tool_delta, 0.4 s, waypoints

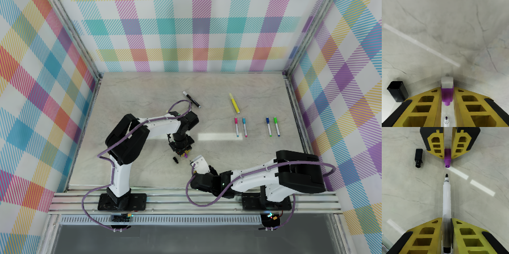R 20 909 293, -38 72 59, 83 -2 56, 8. L -45 937 396, 10 98 -16, 83 1 56, 11. Camera 952, -1 87 50, 100 1 0

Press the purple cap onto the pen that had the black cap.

R501500500500500500492 L487496477498500489489
